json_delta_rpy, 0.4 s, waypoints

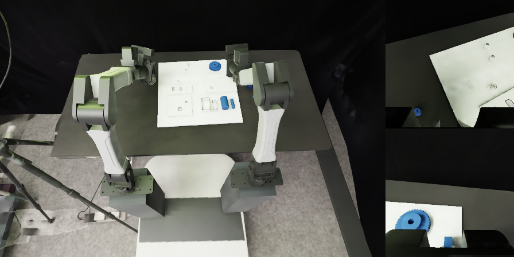R 541 -221 27, 87 6 -50, 7 -100 1, 9. L 473 162 61, 66 -35 -67, -42 -90 5, 25. Camera -192 2 830, 46 -2 -89, -6 -100 -1

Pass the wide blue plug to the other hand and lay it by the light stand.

{"right": {"position": {"x": -15.8, "y": 19.0, "z": 43.2}, "rotation": {"roll": -0.1, "pitch": 0.3, "yaw": 6.8}, "grip": 0.00}, "left": {"position": {"x": -26.8, "y": -39.8, "z": 8.8}, "rotation": {"roll": -2.4, "pitch": -4.7, "yaw": -22.4}}}
